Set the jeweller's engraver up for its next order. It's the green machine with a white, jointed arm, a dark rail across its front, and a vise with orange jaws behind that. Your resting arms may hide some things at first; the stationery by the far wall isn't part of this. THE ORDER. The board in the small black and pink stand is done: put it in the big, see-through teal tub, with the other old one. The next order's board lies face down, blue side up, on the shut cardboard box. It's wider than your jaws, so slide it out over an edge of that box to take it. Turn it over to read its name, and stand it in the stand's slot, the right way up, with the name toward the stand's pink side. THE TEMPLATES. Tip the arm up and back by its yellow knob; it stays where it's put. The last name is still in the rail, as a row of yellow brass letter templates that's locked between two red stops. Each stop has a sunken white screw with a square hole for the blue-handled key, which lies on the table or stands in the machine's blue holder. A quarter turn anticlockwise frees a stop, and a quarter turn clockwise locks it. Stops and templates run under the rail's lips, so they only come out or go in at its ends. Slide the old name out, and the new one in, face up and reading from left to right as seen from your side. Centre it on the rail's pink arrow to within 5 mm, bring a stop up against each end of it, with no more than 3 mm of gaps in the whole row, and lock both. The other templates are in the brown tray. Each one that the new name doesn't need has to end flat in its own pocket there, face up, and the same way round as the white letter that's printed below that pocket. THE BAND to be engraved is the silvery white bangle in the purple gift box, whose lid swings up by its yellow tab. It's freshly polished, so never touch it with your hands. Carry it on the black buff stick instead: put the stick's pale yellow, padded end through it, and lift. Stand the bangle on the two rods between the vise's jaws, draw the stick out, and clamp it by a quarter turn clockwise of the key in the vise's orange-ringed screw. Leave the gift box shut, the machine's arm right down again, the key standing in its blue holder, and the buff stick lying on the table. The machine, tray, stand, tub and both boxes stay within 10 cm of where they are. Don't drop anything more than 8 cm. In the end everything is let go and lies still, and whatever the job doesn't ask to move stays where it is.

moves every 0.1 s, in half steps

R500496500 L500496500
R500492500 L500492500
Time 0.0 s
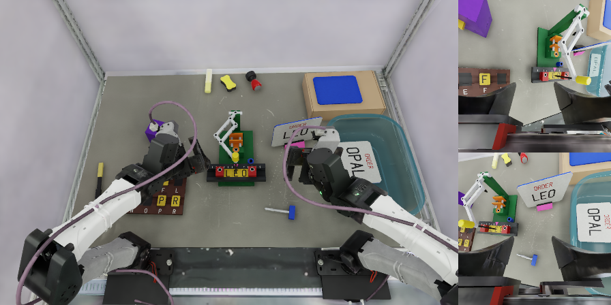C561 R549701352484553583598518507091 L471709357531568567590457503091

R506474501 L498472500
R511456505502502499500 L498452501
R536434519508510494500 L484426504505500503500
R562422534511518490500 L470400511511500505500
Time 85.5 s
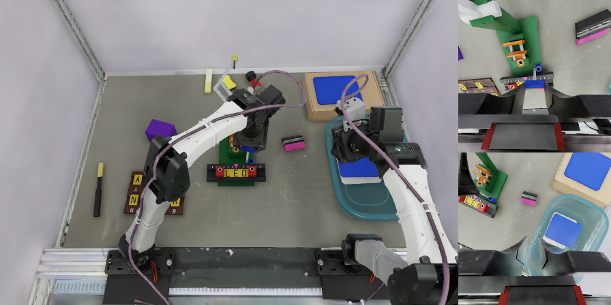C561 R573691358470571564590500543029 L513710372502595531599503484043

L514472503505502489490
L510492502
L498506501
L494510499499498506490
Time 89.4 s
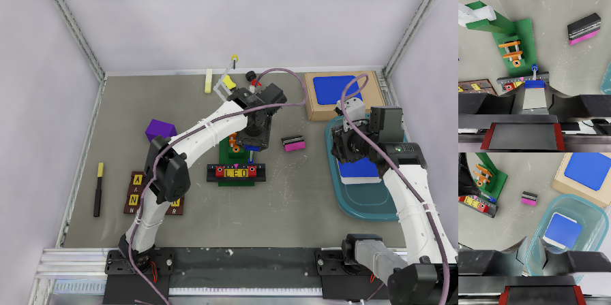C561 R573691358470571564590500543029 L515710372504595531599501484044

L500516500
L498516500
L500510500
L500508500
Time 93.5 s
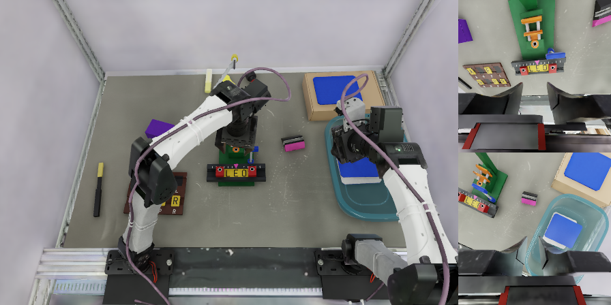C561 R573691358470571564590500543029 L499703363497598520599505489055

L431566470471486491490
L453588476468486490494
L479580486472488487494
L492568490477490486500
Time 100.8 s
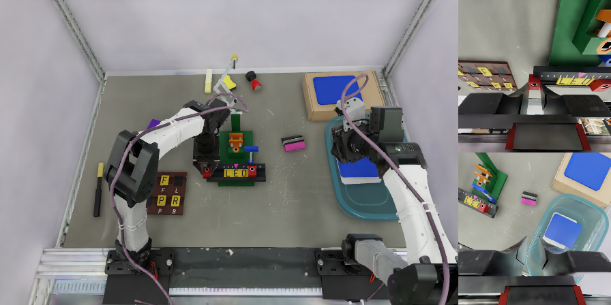C561 R573691358470570564590500543029 L478726359496600499600504499025

L434502500501500511490
L428498498501500504490
L429496496502502499490
L453472490
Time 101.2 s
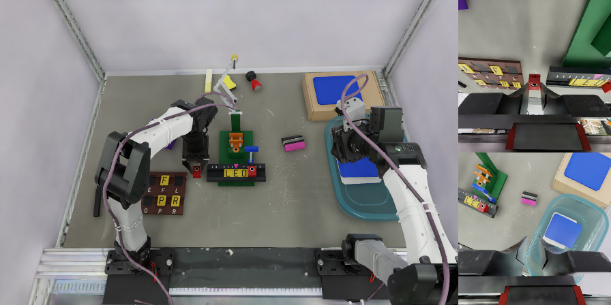C561 R573691358470570564590500543029 L469725359495600499600505502025

L478452482501506496490
L498430468500506498490
L504416458496506499490
L515422440497504497490
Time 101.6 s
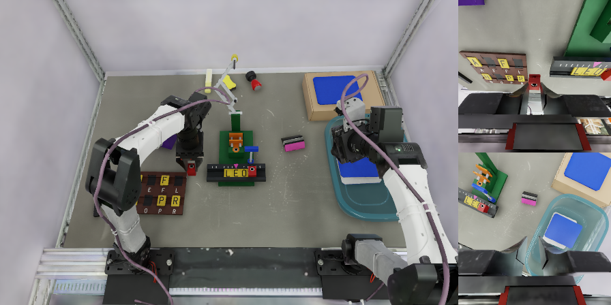C561 R573691358470570564590500543029 L468717357497600501600503500025

L520434422
L521476402495500497490
L521510392493498496490
L515560399490496499490
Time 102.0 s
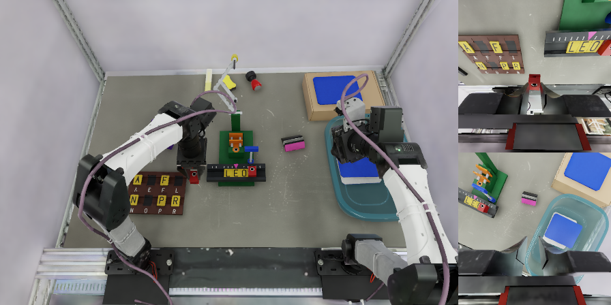C561 R573691358469570564590500543029 L471711345499600501600501497025

L520588420492496498490
L521606450497494497490
L522614469501494494490
L520598485506494493490
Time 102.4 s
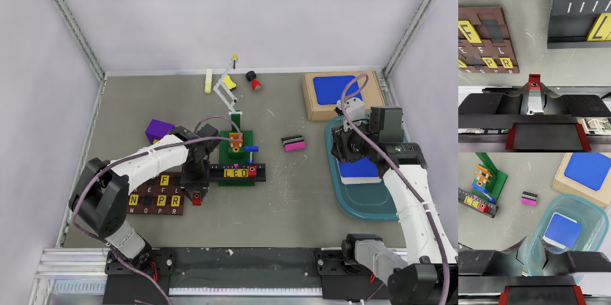C561 R573691358469570564590500543029 L472725334498600497600502498025

L520586495506496493490
L518566502505496495490
L514558501
L507550498
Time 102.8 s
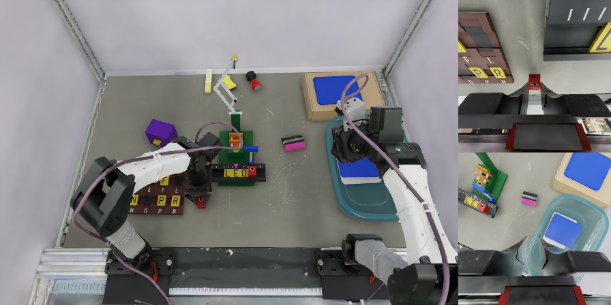C561 R573691358469570564590500543029 L474732335502600501600498499025

L502544492
L499534489
L497528487495500503490
L494526484493500504490
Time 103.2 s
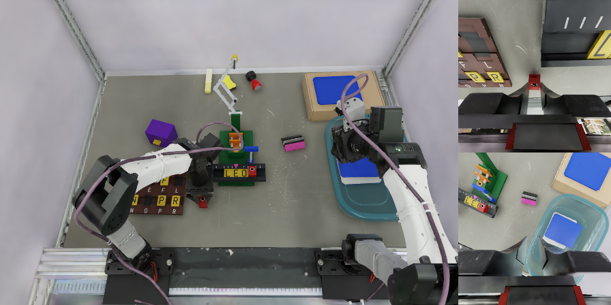C561 R573691358469570564590500543029 L475733336503600503600497499025

L492526483493500504490
L492526482493500504490
L492524483493500504490
L497514489
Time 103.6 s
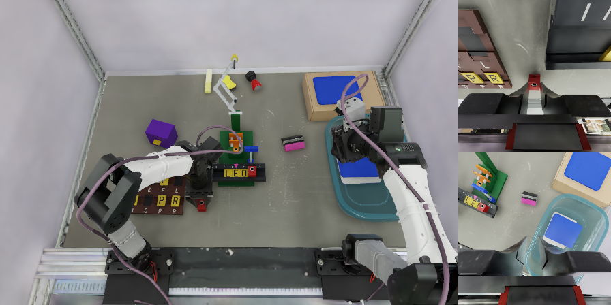C561 R573691358469570564590500543029 L474736335501600500600499499025

L500504498
hold
hold
R496502501 L502502500500500500519
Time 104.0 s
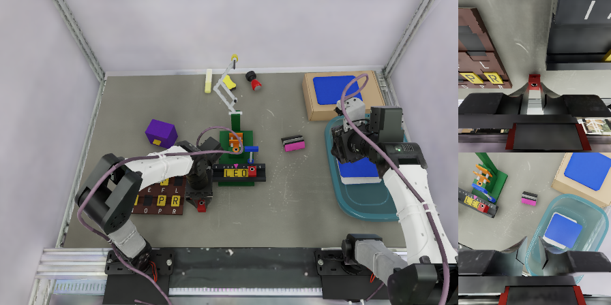C561 R573691358469570564590500543029 L474736334501600500600499499026

R494504500500498500500 L502502500500500500519
R475514500502492500500 L502496500500500500516
R459522500503486503500 L498490500
R424542499505474505491 L498468501
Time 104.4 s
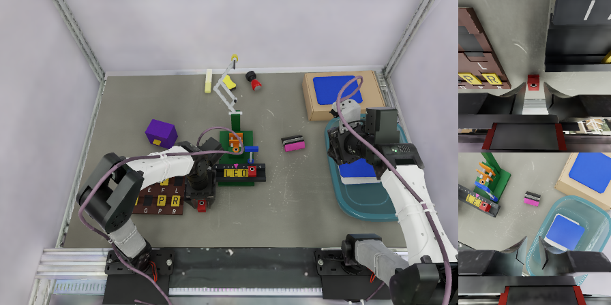C561 R569694358466571562588500547029 L474737334501600499600499499042

R401552500508468508491 L498446501
R371560503514460512485 L496430509502482500500
R354564506517454513492 L498416524504466499500
R348562513521454516489 L498420534505444497500
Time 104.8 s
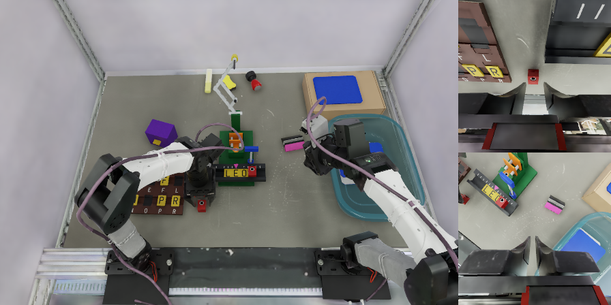C561 R550705355450568553574502567013 L475731335501600498600500506042

R347562517520456518494 L492430541504430499500
R365552520520462518494 L487444542502420499500
R377536521520466518500 L488452540502416500500
R404518521518474517494 L489458543502414499506
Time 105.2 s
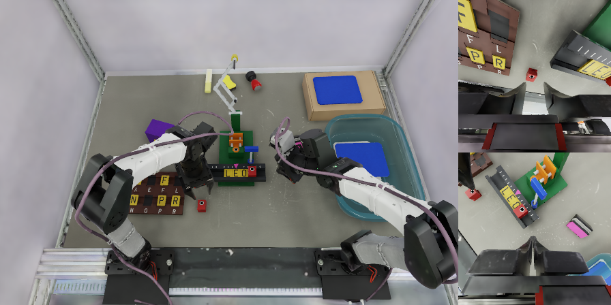C561 R531716355437564544558502581002 L474726340501600498591500541043

R421508519516478517500 L493460546502414499506
R448502512513486514500 L492462548502412499505
R466500506510490511500 L492464548502412499500
R479498501507494506500 L492468548502412500500
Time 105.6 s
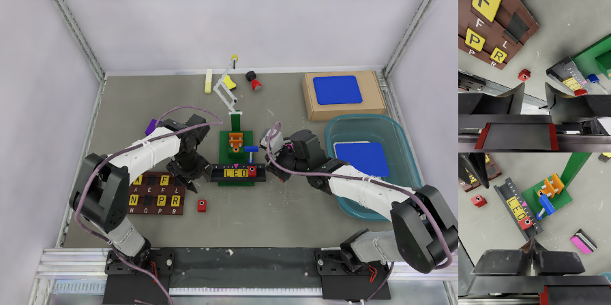C561 R524717357432559543553500585000 L473724346502600499568499574048

R486500499503494505500 L492474548502412500500
R489506495 L492478548502412500500
R491512496 L490484549500412500500
R491522496 L488492547500416502505
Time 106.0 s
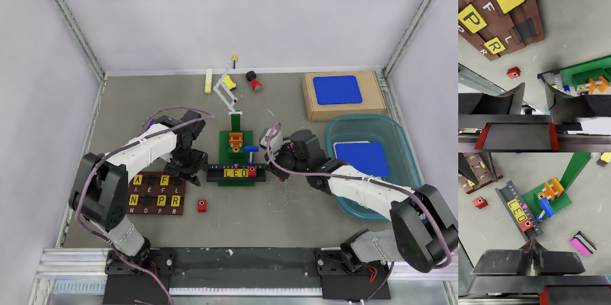C561 R524717357431558543553499585000 L473723351503600500538499592048

R491532496 L489496545500420502505
R491540494 L493498535500440502500
R489542493 L495500530502456500500
R481530495 L496500526504474501500
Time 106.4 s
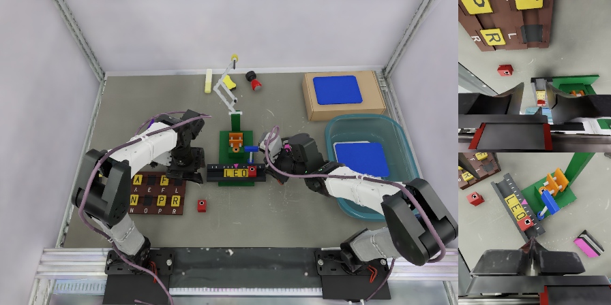C561 R523722357431559542552500585000 L473725355502600498507501600053

R472518497 L497502522504484499500
R463508501 L498506516504490501500
R462504503 L497508512502494500500
R464502505 L496512507
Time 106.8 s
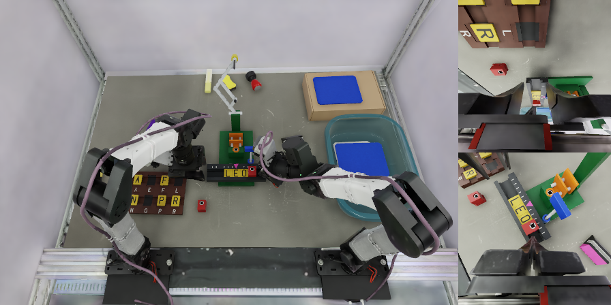C561 R519725356430558541550500587000 L474726357503600501502499600053

R463496507 L495514503
R459496506 L494516499
R457496506 L494516499
R457496506 L492514500
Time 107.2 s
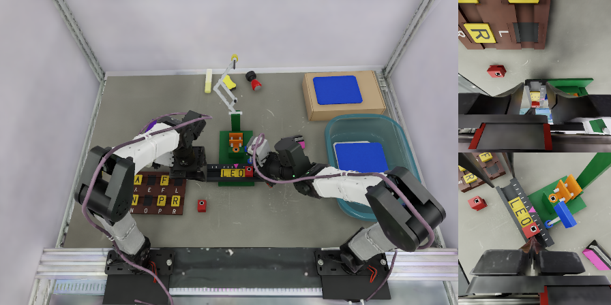C561 R515725356430558541550499586000 L474728358503600501502499600053

R458496504 L492510500
R458496504 L492510498
R456496503 L492510498
R456496503 L492508500
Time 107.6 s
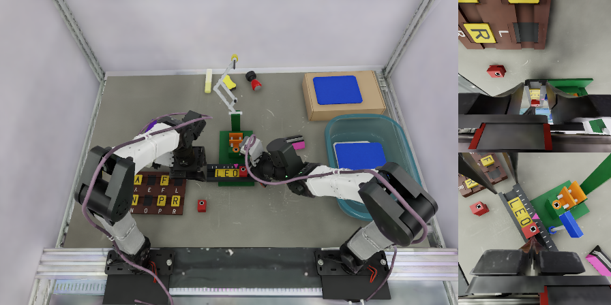C561 R510725357430558542550499586000 L474728358503600501501499600053

R456496503 L492510498
R460496502 L492508498
R465496501 L492508498
R469496500 L494508499
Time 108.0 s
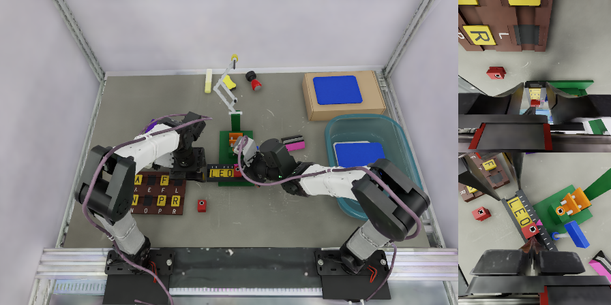C561 R506726357430558542551499586000 L473729358502600500501500600053

R473496501 L496498501
R473496501 L498494501
R475496502 L498494501
R475496500 L498494500
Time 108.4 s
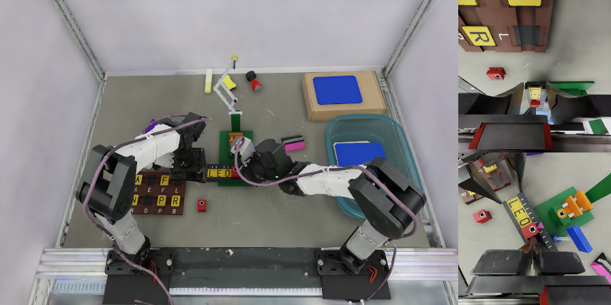C561 R504726357430558542551499586000 L473730358502600500501500600053

R475496500 L498494500
R475496500 L498494500
R475496500 L498494500
R478496498 L498494501
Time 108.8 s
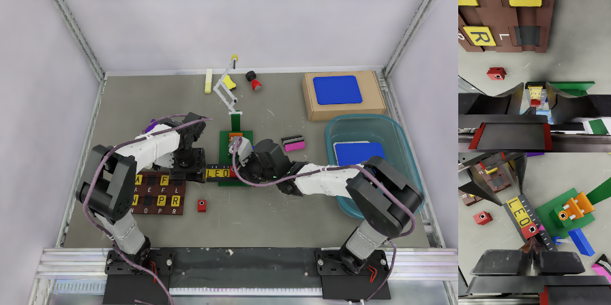C561 R503726357431558542551499586000 L473730357502600500501500600053

R482496499 L498494501
R482496499 L499494504
R484496500 L501494504
R484496500 L501494504
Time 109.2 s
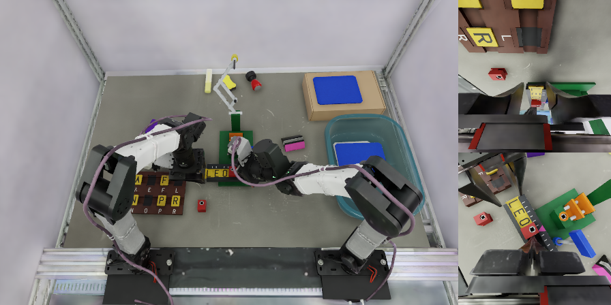C561 R502726357431558542551499586000 L473730357501600499501501600053

R486496499 L501494504
R490496499 L503494505
R494496499 L503494505
R498496500 L501494504
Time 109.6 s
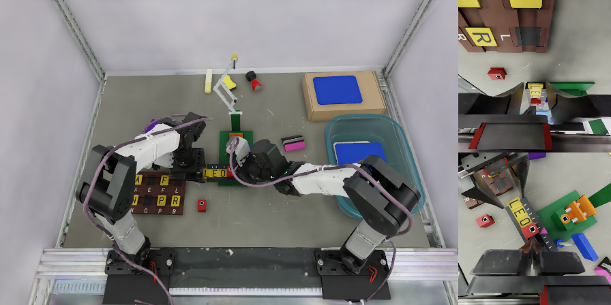C561 R501726357430558542551500586000 L473730357501600500501500600053

L500496502
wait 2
R498498501
R496498501
R494498500
R492498500
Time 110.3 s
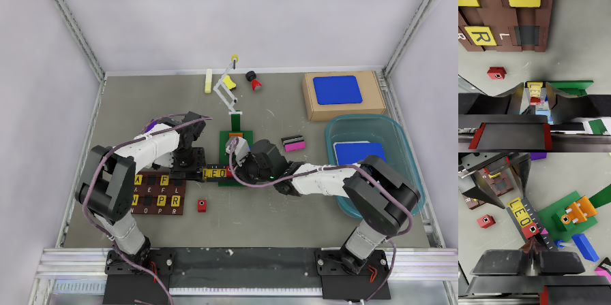C561 R500725357430557542551500586000 L473729358502600500501500600053

R496500501
R497500503
hold
hold
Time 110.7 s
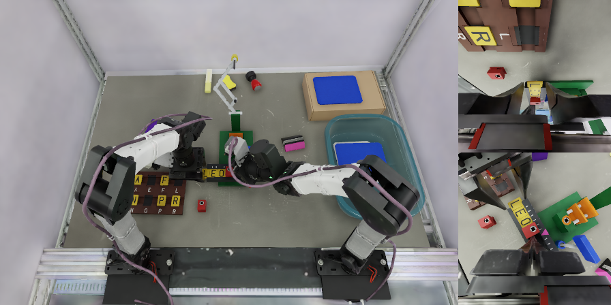C561 R500725357429557542551500586000 L473729358502600500501500600053

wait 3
L500504498
L502506500
L502504500
L500504500
L500504500
L500504500
L500504500
L500504500
L500504500
L500504500
L500504500
L500504500
L500504500
L500504500
L500504500
L500504500500500500472
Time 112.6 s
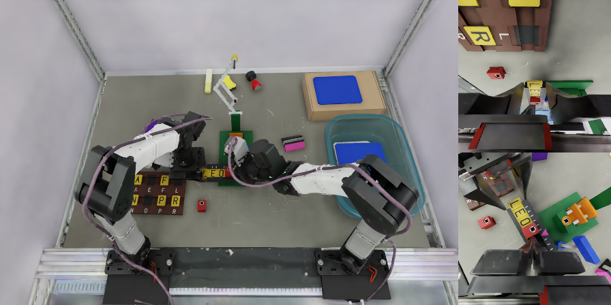C561 R499725357430557542551500586000 L473729358502600501501499600049

L500504498500500500472
L500504498500500502479
L500504498500500502490
L499504498500498502490
L499504498500498502490
L496504499
L492504498
L480504499
L468504498
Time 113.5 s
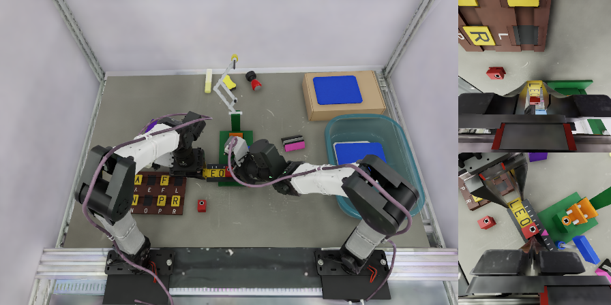C561 R499725357430557542551500586000 L473729358502600501501499600035

L447498497
L429492496499500506490
L406492497498500516490
L400486495501502521490
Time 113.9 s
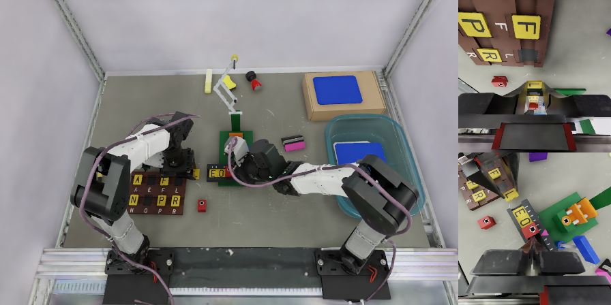C561 R499725357430557542551500586000 L463731359499600500498500600035

L407484493503504521490
L410488488501504521490
L433498487500504516490
L455508489499506512490
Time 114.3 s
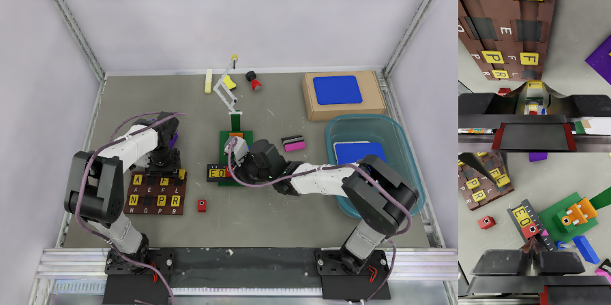C561 R499725357430557542551500586000 L452731358490599500497500600035

L476512488500506506490
L487514495503504503490
L491510502
L494504507
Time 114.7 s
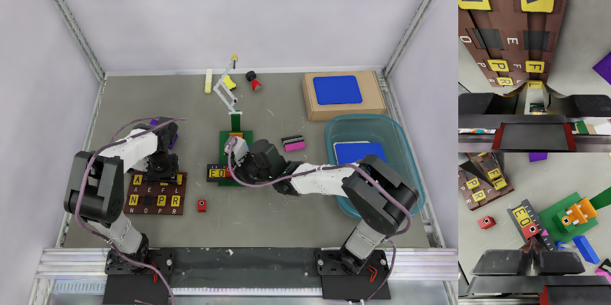C561 R499725357430557542551500586000 L450734356488599498499501600035

L496496509
L496494507
L495494505
L495494503
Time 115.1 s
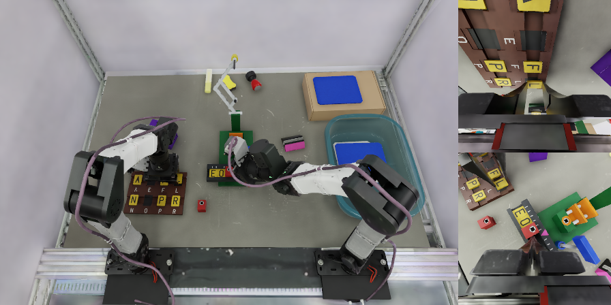C561 R499725357430557542551500586000 L450735357488599500499500600035

L495494503
L496494501
L496494501
L498494501
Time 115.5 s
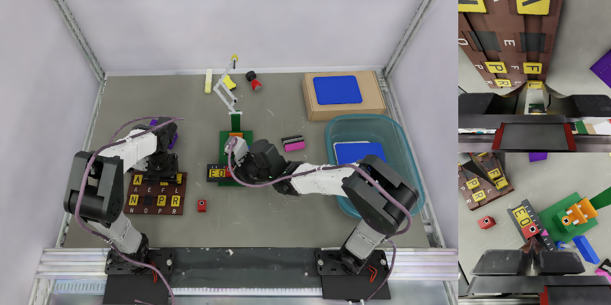C561 R499725357430557542551500586000 L449735357488599500499500600035

L500494500
L500494500
L500496500
hold
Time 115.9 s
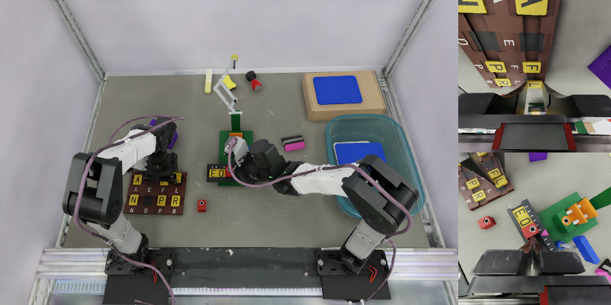C561 R499725357430557542551500586000 L449734357488599501499499600035

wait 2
L501502496
L501502496
L500506494
L500508492
L500510492
L501508496
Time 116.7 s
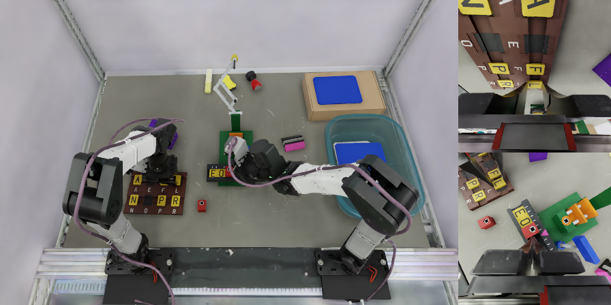C561 R499725357430557542551500586000 L449735355487599499500501600035

L501506502
L503506505
L506504508
L509504506
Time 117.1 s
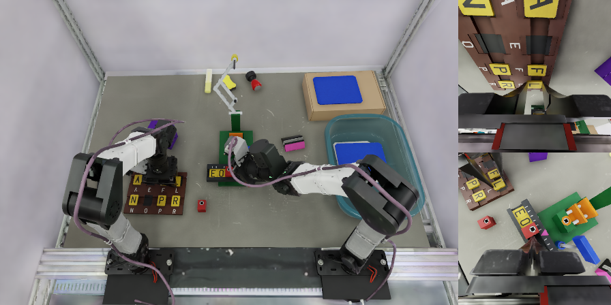C561 R499725357430557542551500586000 L449736354487599499500501600035

L513504507
L513504507
L513504507
L515504506
L515504506
L513504505
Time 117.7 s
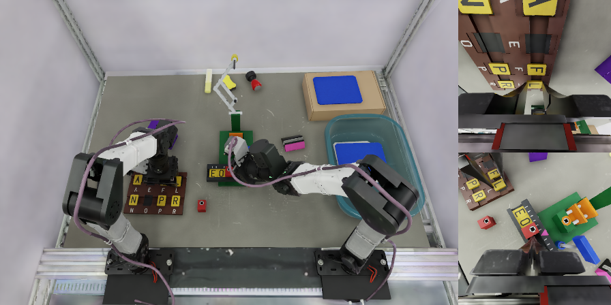C561 R499725357430557542551500586000 L449736355487599500500500600035

L511504505
L509504504
L509502504
L507502504
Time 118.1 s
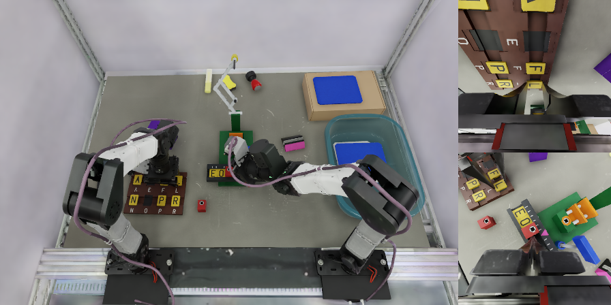C561 R499725357430557542551500586000 L450736355487599501500499600035

L504502501
hold
hold
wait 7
R498500500 L502502500498500500514
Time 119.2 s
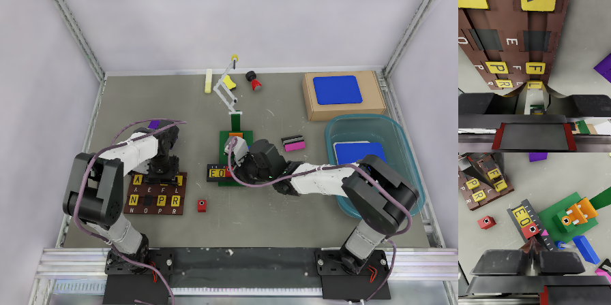C561 R499725357430557542551500586000 L450736355487599501499499600036

R494500499
R488500499 L500500500
R479500501 L498496500500502502492
R473500499 L496486499
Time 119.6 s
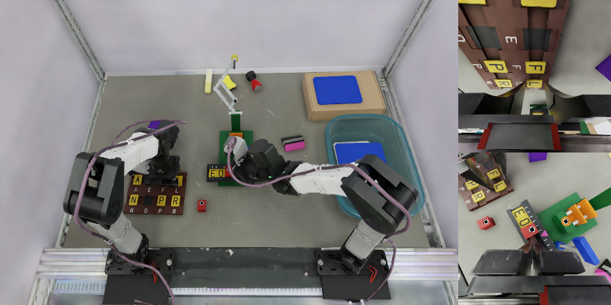C561 R499725357430557542551500586000 L451736355488599501499499600046

R471500499 L496478499500502502504
R474500496 L498460500500502502508
R478498497 L500444500500502500507
R480500497 L521436505501502496500
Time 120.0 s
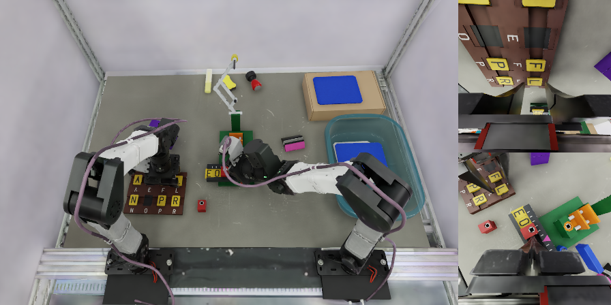C561 R496725358430557542551499586000 L451734355488599499499500600048

R483500496 L542438504502502492500
R484500496 L573442504501502486500
R487502495 L592446503501502482500
R489500495 L590452504501500482505
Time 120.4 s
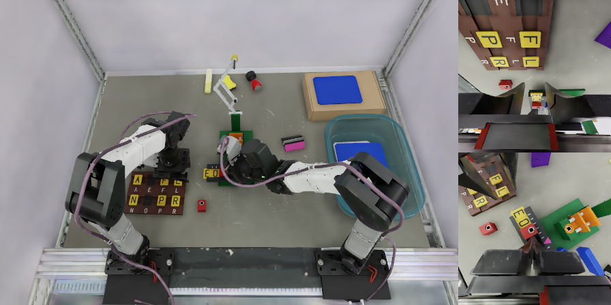C561 R495725358430557543551499586000 L462727357495600502502498600049

R491502494 L580462504498498483505
R493502494 L551480501497496489500
R493502494 L529492499495496495500
R493502494 L515500500
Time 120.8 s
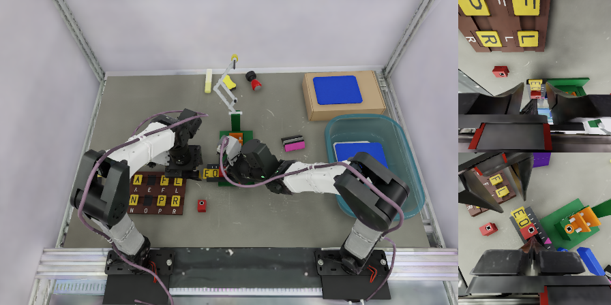C561 R494725358430557543551499586000 L471725357501600501502499600053

R493502494 L508502502
R495502495 L505504503
R499502498 L505504505
L504508507
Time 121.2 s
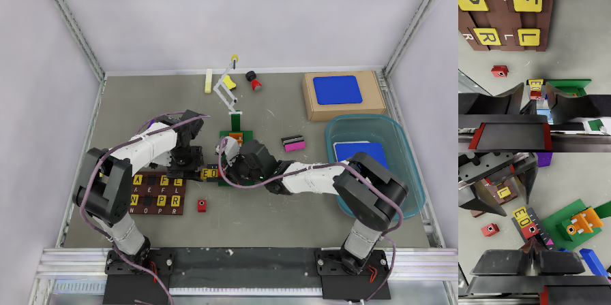C561 R493725357430557542551500586000 L472726357501600500501500600053

L505512503
L504516501
L502516499
L499514496
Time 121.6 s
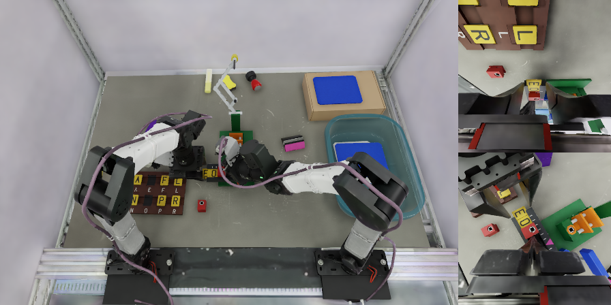C561 R493725357430557542551500586000 L473728358502600501501499600053

L497512495
L495508495
L495508495
L495506495
L495506495
L495506495
L496504493
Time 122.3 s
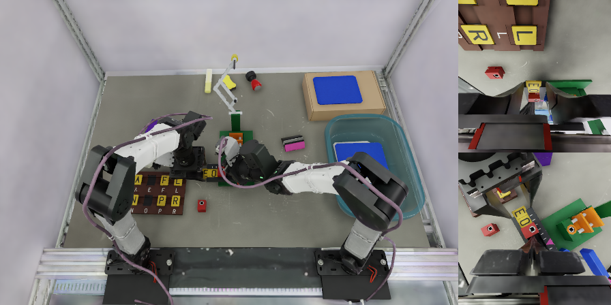C561 R493725357430557542551500586000 L474729358502600501501499600053

L495504495
L495502495
L497500497
hold
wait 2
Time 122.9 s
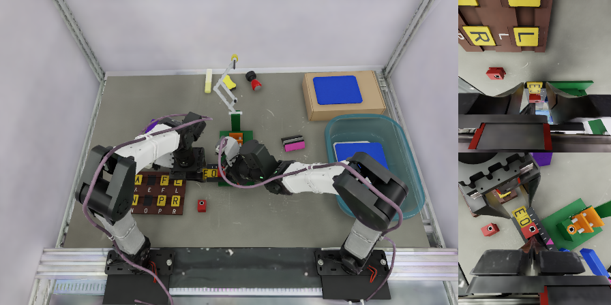C561 R493725357430557542551500586000 L473729358502600501501499600053

L498500500500500500472
L498500500500500500472
L498500500500500500479
L498500500500500500491
